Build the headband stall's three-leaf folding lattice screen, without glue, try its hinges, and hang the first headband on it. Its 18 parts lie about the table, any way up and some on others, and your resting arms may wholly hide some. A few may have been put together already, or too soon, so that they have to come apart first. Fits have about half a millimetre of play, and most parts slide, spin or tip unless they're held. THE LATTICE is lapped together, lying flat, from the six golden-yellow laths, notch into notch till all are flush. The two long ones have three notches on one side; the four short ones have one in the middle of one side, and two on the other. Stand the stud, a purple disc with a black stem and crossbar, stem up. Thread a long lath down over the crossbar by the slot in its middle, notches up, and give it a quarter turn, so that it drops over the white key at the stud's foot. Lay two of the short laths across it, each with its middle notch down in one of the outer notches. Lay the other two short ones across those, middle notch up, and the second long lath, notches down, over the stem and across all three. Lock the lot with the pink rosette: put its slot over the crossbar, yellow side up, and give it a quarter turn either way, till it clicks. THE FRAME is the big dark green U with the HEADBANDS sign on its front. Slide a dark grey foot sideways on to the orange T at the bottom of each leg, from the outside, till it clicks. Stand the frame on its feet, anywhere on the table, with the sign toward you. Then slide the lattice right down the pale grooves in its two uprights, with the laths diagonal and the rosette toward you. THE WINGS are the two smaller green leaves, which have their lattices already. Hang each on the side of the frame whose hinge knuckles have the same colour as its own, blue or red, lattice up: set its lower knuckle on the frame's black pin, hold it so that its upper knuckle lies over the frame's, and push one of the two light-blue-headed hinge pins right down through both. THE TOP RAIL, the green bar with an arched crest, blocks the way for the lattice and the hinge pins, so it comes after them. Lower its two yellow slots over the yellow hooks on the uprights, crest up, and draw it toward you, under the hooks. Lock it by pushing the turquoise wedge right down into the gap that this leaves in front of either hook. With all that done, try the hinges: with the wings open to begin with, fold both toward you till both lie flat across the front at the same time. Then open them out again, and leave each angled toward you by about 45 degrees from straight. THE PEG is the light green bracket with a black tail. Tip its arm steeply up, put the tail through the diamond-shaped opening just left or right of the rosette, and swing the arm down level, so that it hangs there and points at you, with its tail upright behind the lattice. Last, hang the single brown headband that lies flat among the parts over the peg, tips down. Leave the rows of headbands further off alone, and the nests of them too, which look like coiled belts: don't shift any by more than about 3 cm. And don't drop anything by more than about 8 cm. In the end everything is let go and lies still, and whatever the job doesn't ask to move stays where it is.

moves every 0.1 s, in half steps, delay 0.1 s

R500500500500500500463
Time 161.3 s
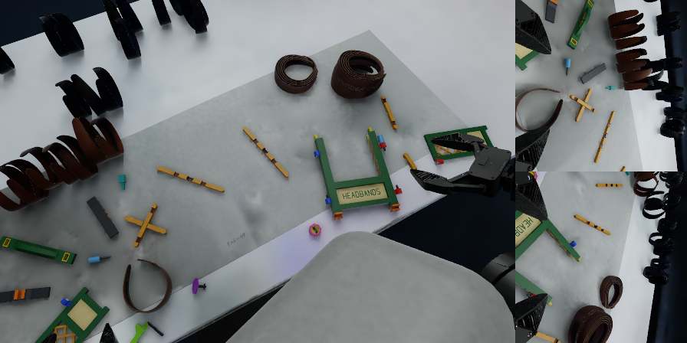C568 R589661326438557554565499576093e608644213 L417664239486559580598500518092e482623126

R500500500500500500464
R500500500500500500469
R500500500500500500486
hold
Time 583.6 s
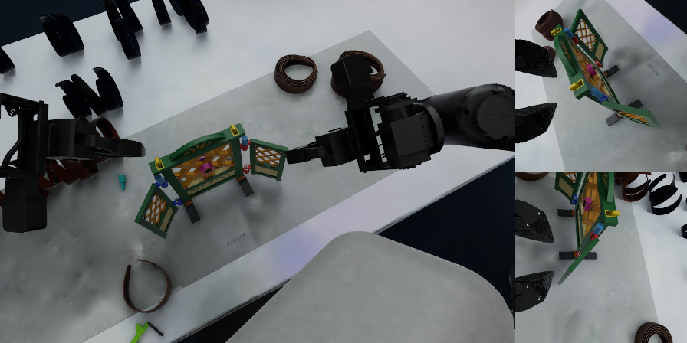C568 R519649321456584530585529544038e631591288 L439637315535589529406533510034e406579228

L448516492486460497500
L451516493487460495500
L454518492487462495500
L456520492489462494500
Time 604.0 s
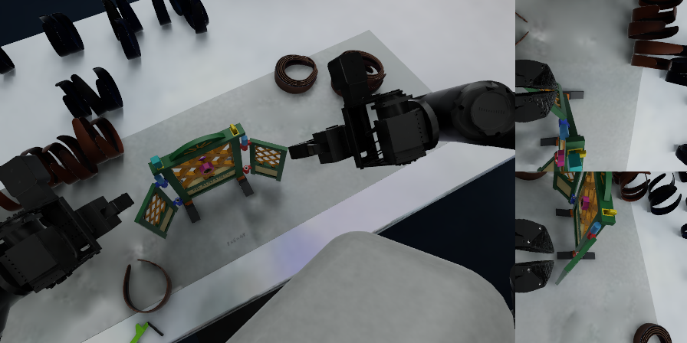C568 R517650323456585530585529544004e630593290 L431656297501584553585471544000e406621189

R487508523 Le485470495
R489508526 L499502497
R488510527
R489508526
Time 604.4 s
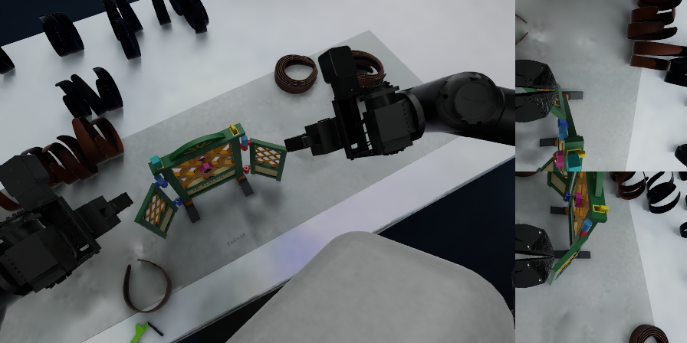C568 R515652328456585530585529545000e626597292 L431656297501584554585471544000e404618188

R489510524 Le489478496
R489510526 Le487474495
R489512526
R489510524
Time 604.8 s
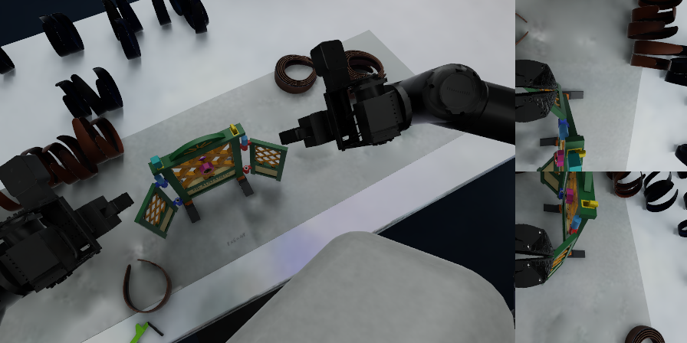C568 R512654333456585530585529545000e622600295 L431656297501584554585471544000e403616188

R491516520 L500508500
R491520518 L499518502
R492524516 L497524501
R495522515 L499524502
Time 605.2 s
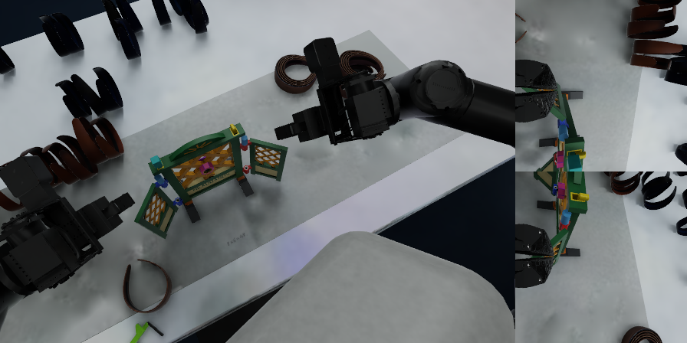C568 R510657337456585530585528544000e620603296 L431658297501584554585471544000e403616187

R497526509 L500524500
R499530504 L500524500e496494499
R500532500 L498526499e499496497
R499530502 L496524499
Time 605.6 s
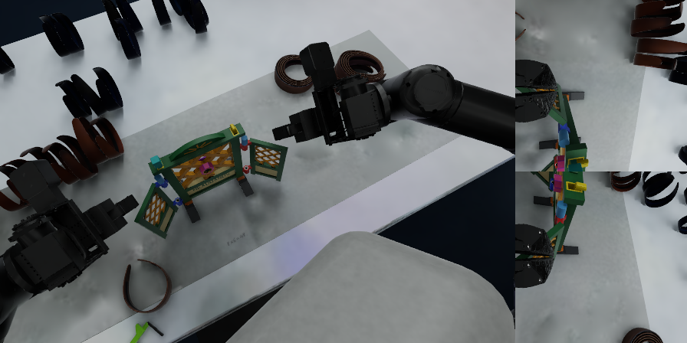C568 R510662339456585530585528545000e618605297 L431662298501584554585471544000e404617187

R498516489 L509512493
R496506475 L521504489
R496500469 L526500486
R501500475 L522500487
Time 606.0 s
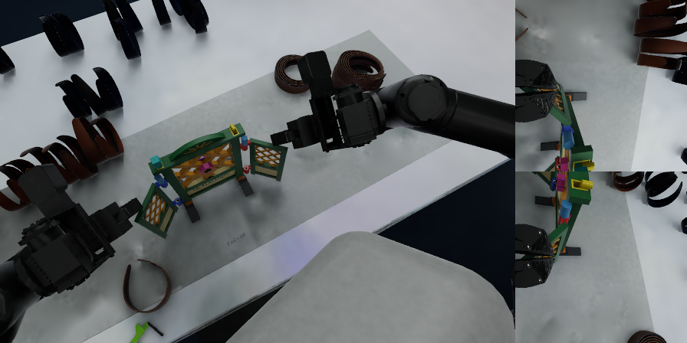C568 R508664336456584530585529544000e618606296 L433664297501584554585471544000e404618186

R499502474 L523500489
R495502473 L525500490
R494502470 L529500491
R494502475 L524502492
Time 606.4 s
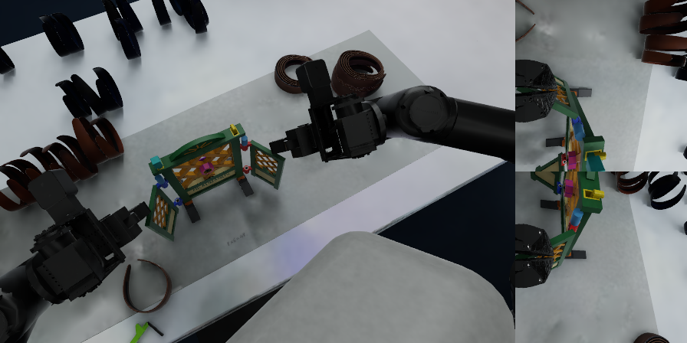C568 R508664331456585530585528544000e619607295 L438664294501584554585471544000e404619185

R488502474 L525502494
R486502474 L529504498
R482502472 L534504500
R487502478 L529502498e496496511
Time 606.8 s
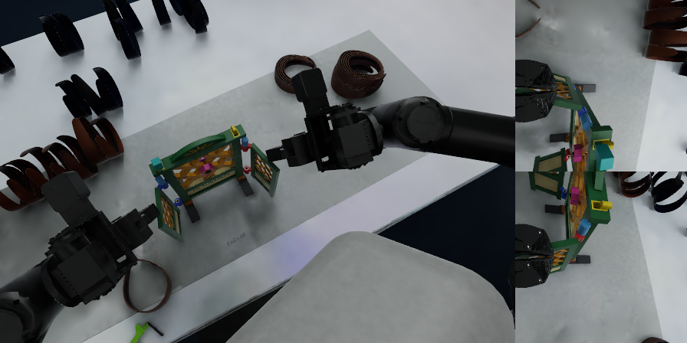C568 R506664327456585530585528544000e618608296 L443664294500584554585471544000e406621186

R482502479 L527502501e496494516
R479502482 L525500507
R474502478 L530500511
R480500484 L526500510
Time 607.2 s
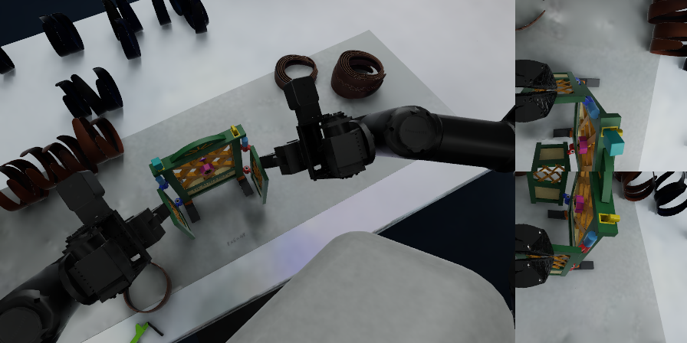C568 R502664323456585530585528544000e615611296 L448664294501585553585471545000e406622189

R477498487 L526500511
R474500490 L524500515e498496529
R472500490 L525500518e497492533
R479500494 L518502515
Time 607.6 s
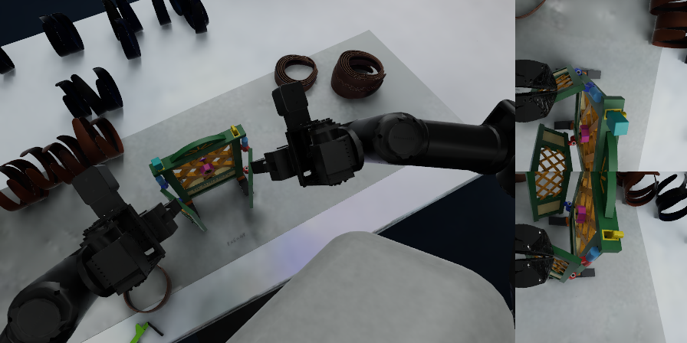C568 R497664320456585530585528545000e610615298 L453664297501584554585471544000e408624193

R477500498 L515502518
R476500502 L512502519
R478500503 L511502521e499490527
R480500503e483496513 L510502519e495484526
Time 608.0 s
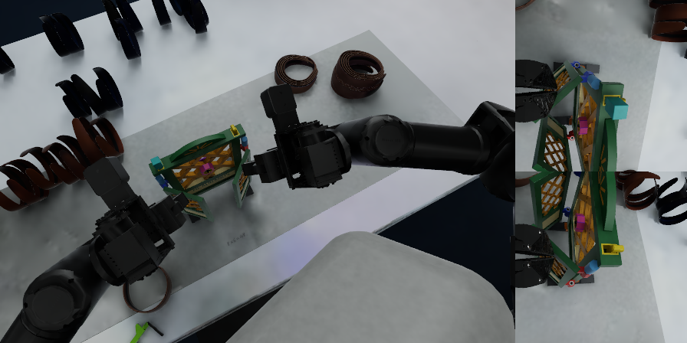C568 R492664319456585530585529545000e606617299 L457664300501584554585471544000e409625198

R484502503e484492513 L507502515
R485500505 L505502515
R485500507 L502502513
R486500508 L499502515e494482517
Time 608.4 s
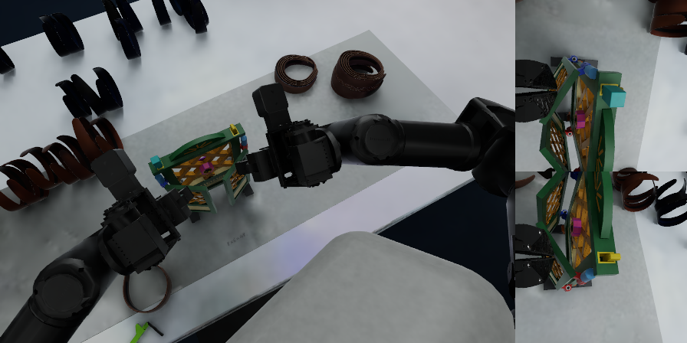C568 R489664320456585530585528544000e602617301 L458664303501584554585471544000e409624202

R490502505 L500502513e489478517
R492500505 L496502511
R492500505 L497502509
R492500505e492488510 L498502510
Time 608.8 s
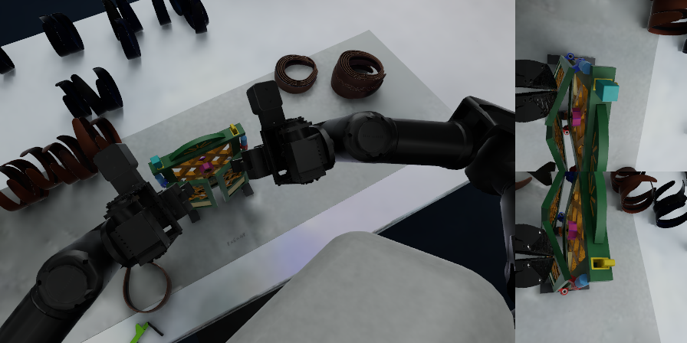C568 R486664321456585530585529544000e600617302 L459664306501584554585471544000e408622204

R492502504e494486511 L501502509
R494502504 L499502508e491482512
R496502505 L499502508e490478511
R494500504 L493502508
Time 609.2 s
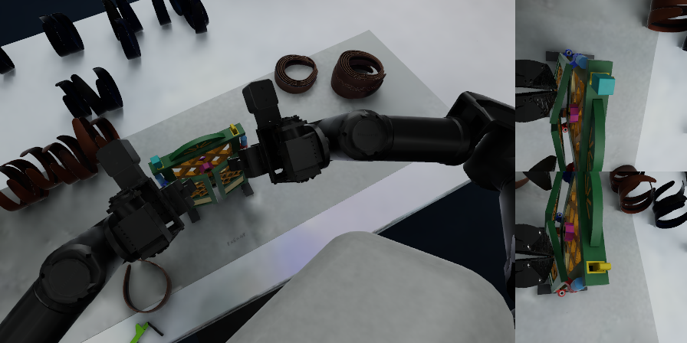C568 R485664322456585530585528545000e599616303 L460664308502584554585470544000e408621206

R492500504 L494504506
R494500506 L495504509
R497500503 L498502506
R497500503 L495502507e492480510
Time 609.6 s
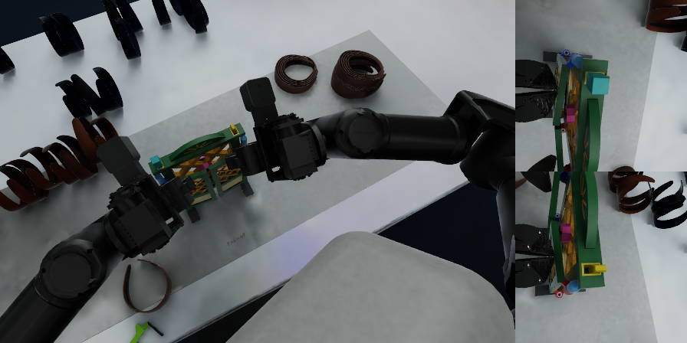C568 R484664323456585530585528544000e597616304 L459664309501584553585471544000e407619208

R494502504e497486509 L495502509e490478509
R492502505e495486509 L491502507
R498500506 L494502504
L495502502
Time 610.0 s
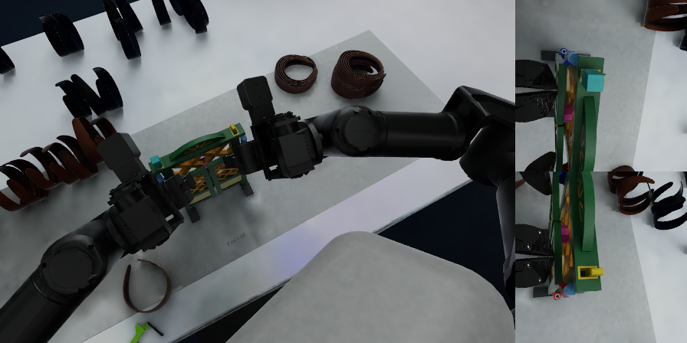C568 R483664323456585530585528545000e597614305 L459664310501584554585471544000e407617209

L495502502
L496502501
L497502501
L496502501
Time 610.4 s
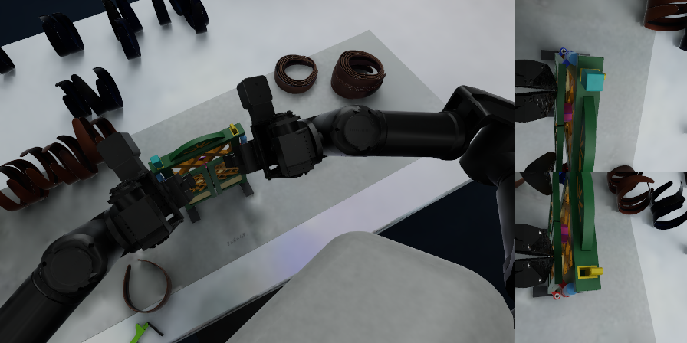C568 R483664323456585530585528545000e597614305 L459664311501584554585471544000e407617209

hold
hold
hold
hold
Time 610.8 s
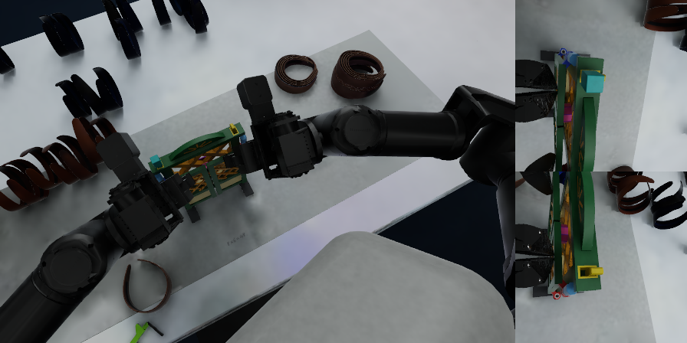C568 R483664323456585530585528545000e597614305 L459664311501584554585471544000e406617209

R505490498 L499490496
R510480495 L500478489
R510474495 L500472489
R502482507 L495482502
R495492515 L493492512
